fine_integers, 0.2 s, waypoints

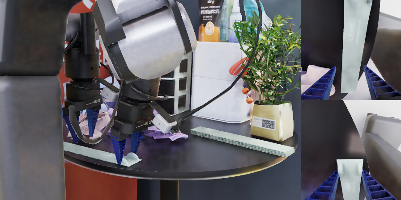R 153 -132 13, -2 13 -99, -98 -17 0, 48. L 134 9 40, 1 -5 -100, -95 -30 1, 62. Camera -421 -762 329, 71 68 -20, 69 -72 0
15329,-13234,1285,-23406,19631,1497,4825,13395,887,3997,24997,-18398,534,6220

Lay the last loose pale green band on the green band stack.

15357,-13558,1221,-23451,19693,1412,3554,13404,872,4014,24984,-18407,551,6240
